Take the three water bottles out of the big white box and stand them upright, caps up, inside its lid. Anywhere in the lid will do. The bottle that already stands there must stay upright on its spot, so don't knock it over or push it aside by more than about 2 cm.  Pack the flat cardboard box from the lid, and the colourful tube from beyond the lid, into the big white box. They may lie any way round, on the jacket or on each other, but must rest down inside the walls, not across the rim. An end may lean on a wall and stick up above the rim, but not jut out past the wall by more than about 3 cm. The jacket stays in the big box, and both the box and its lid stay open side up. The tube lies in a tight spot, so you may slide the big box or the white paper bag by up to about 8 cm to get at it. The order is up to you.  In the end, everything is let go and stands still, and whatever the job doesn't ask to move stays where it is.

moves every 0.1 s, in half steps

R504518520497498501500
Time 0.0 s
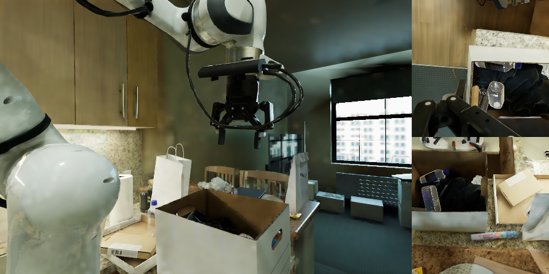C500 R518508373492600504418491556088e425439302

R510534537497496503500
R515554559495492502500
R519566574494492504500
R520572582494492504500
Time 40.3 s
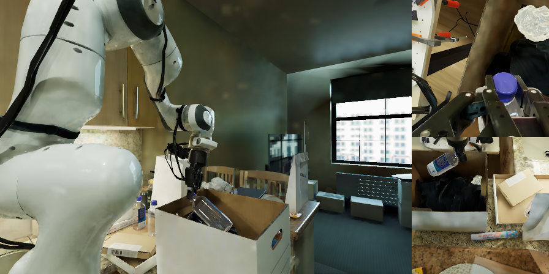C500 R484552432483592466529538588028e452437356

R418402588504502502490
R413406590505504504490
R411408591505504504490
R416422583504504506490
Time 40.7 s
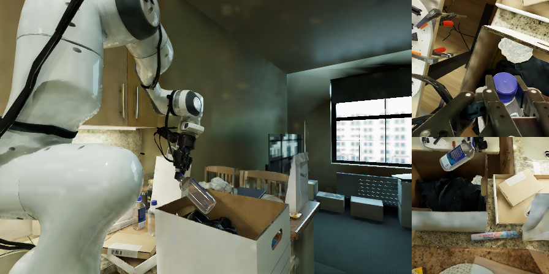C500 R472537445482594472529533590028e450437356

R425434574504504506490
R430448567503506508490
R452468548499504506490
R449474549499504506490
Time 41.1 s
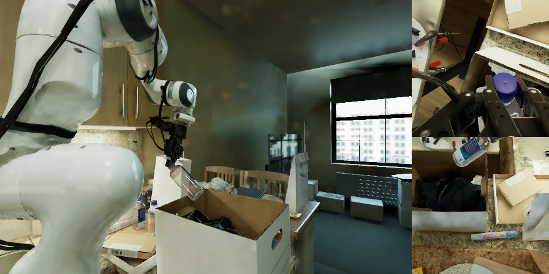C500 R463528454479595477530528591028e449437356

R444478556499504506490
R431476565501506507490
R443484553499504506490
R440488556501504507490
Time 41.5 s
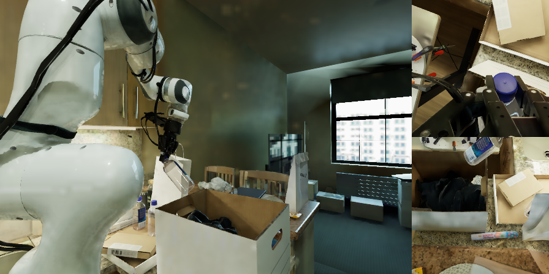C500 R455524461475595482530525592028e448438358

R435492561502504510490
R427492570506506511490
R442498561505504509490
R440508565507506510490
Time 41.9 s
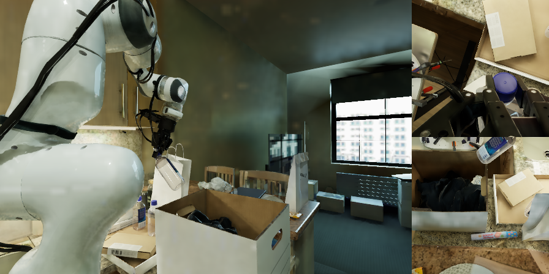C500 R446521467470594486530523592028e447438360

R433514571508506512490
R425518578511508514490
R440518565508506510490
R435526565508506510490
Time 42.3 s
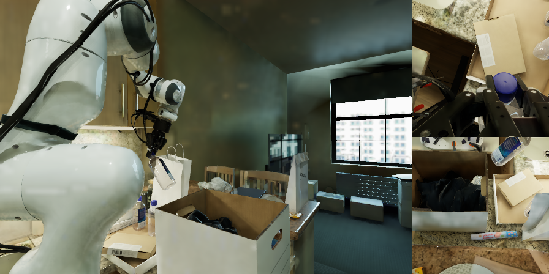C500 R438521474464593493531519593028e446439362

R432530568511506514490
R422536575512508517490
R438534560509506513490
R438544555509506513490
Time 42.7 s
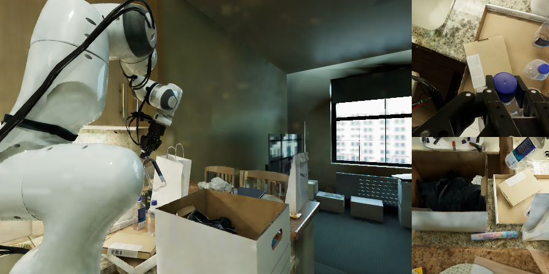C500 R428523483457590501533515593028e445441365

R433548555512506517490
R425556560513506519490
R440550545511502514490
R440558545511502514490
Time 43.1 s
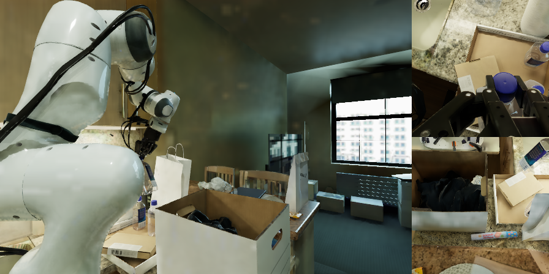C500 R419527490450586509536512592028e444442368

R438562549514502517490
R430570552515502520490
R444562541511500514490
R444568541511502514490
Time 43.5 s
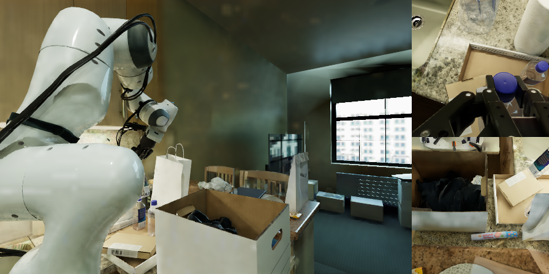C500 R411533496443580516538509592028e444444372

R441570544514502517490
R433578547515504520490
R447570535511502514490
R449576536511502514490
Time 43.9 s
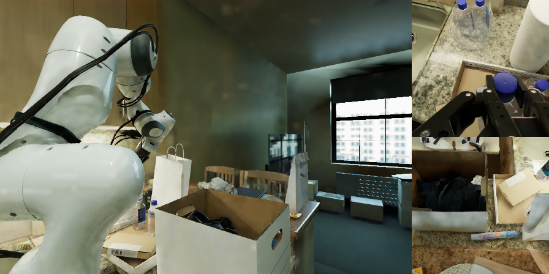C500 R403540501436574523540506592028e443447376

R448578538513502515490
R442586542514504517490
R453576531511502514490
R455582532509502513490
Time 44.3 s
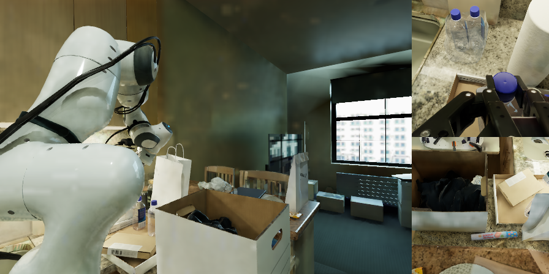C500 R396549505431567529542503591028e442451381

R456584535511502514490
R452590542512502517490
R461578537509502513490
R463586538509502513490
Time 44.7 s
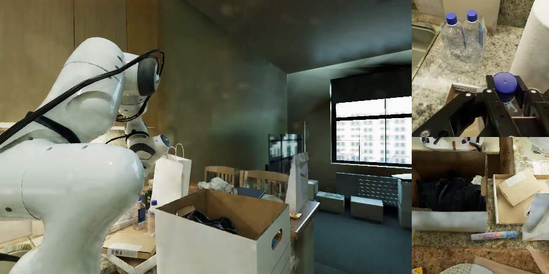C500 R391557508428561533543502590028e442456386

R465592539509502513490
R463596538511502514490
R469586534508502510490
R475584531507502508490
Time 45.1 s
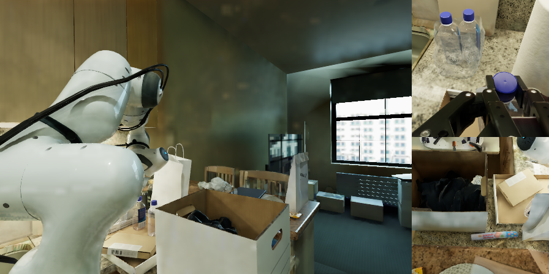C500 R387568511425555536544501590028e443463393

R481576527505502504490
R483568523505500504490
R485564519
R487558518
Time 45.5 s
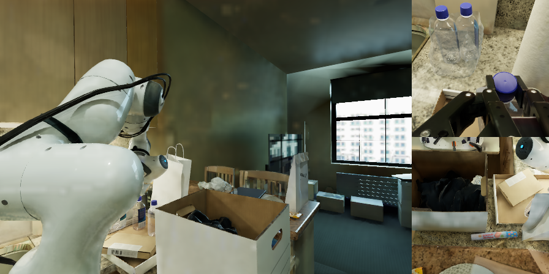C500 R385574512424553537545501590028e443468396

R488554517
R489550515504502502490
R490548513
R488548512
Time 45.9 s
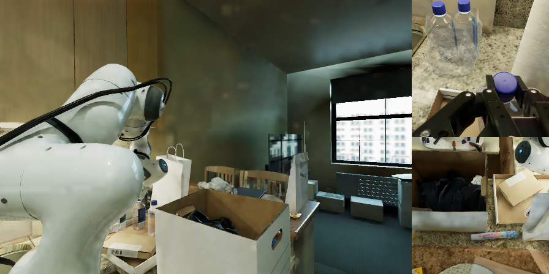C500 R385578513424552538545501589028e443470398

R489548510
R491542511
R491536509
R491532509
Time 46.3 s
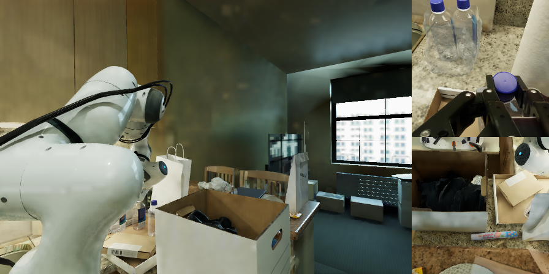C500 R384580513424552538545501589028e443472399

R492530507
R492528507
R492530507
R493528506
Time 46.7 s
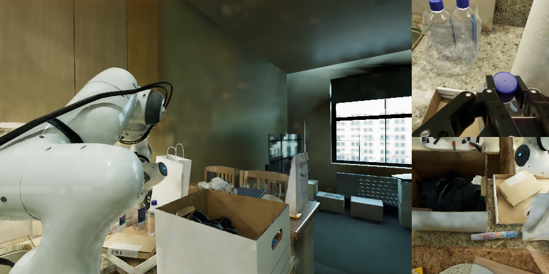C500 R384581514424552539545500589028e443473400

R494520504
R496510505
R497502503
R497496501
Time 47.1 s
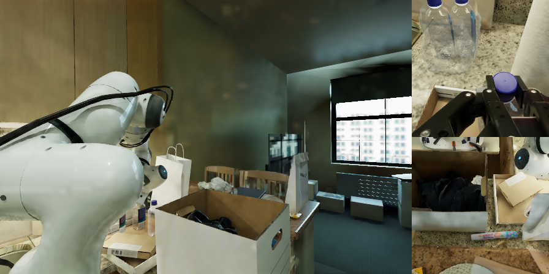C500 R384584515424552539545500589028e443476401

R498496499
R499496497
R500498496
R502498496
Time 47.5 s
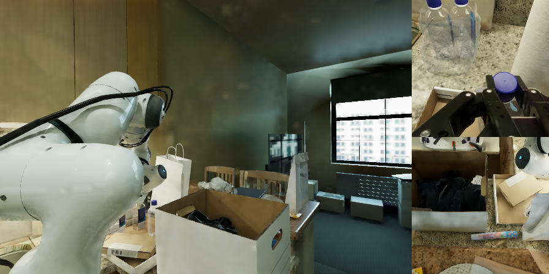C500 R383584515424552539545500589028e443476401

R502498495
R504498495
R504498495
R502498495
R502498495
R502498496
R500498496
R500498496
R500500496
R500500496
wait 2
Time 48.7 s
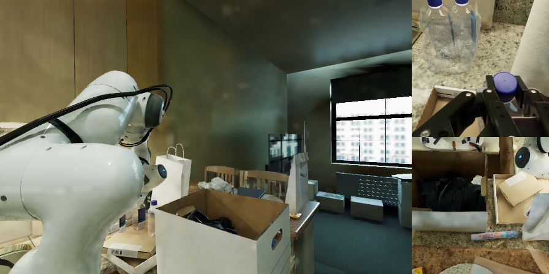C500 R383584514424552539545500589028e443475401

hold
hold
hold
R499500502499500502525
R499500502500500500525
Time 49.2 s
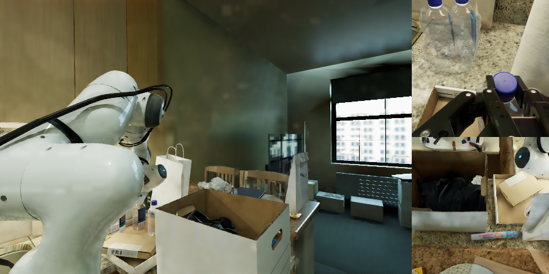C500 R384584514424552539545500589031e443475401

R499500502500500500525
R499500502500500500518
R499500502500500500509
hold
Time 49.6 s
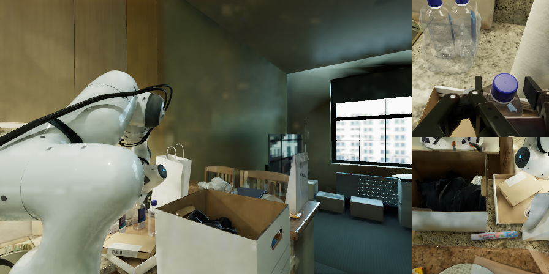C500 R384584514424552539545500589053e443475400

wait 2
R514482493
R532462484501502498500
R561436468498500495500
R586416451497500492500
